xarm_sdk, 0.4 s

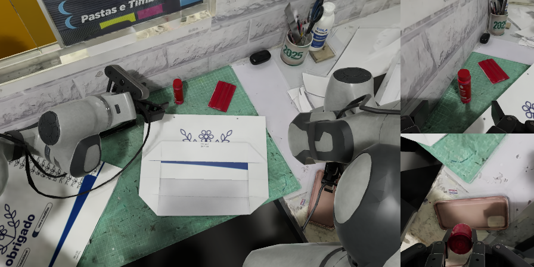R 175 -450 98, -31 0 -95, 58 -79 -19, 30. L 588 -133 126, 32 -76 -57, -92 -38 -2, 88. Camera 19 -14 1019, 41 -18 -89, -41 -91 0
right.set_servo_cartesian([174.6, -449.8, 98.2, -169.0, 14.1, 39.0])
right.set_gripper_position(293)
left.set_servo_cartesian([587.9, -133.0, 125.9, -178.5, -55.3, -68.8])
left.set_gripper_position(849)

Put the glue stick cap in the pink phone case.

right.set_servo_cartesian([173.0, -451.2, 91.0, -169.0, 14.1, 39.0])
right.set_gripper_position(0)
left.set_servo_cartesian([585.9, -133.6, 127.9, -178.6, -55.1, -68.8])
left.set_gripper_position(850)
